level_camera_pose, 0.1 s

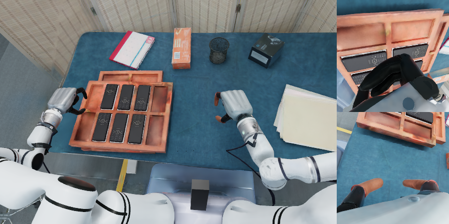R 91 723 352, -55 82 17, -4 -23 97, 36, tips -6 91 124, -14 125 146, -18 83 83, -33 84 73, -48 86 62. L -425 727 417, 40 89 21, 11 -27 96, 39, tips 10 91 122, 27 123 145, 33 80 94, 46 78 77, 62 74 66. Camera 889, -11 89 44, 99 12 0
R523681338445582517496477597036t500500500i500500500m500500500r500500500l500500500 L394682354540589521511473596039t500500500i500500500m500500500r500500500l500500500

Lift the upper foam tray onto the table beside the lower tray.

R514682340444582513494480598035 L393684355540590518511476596037
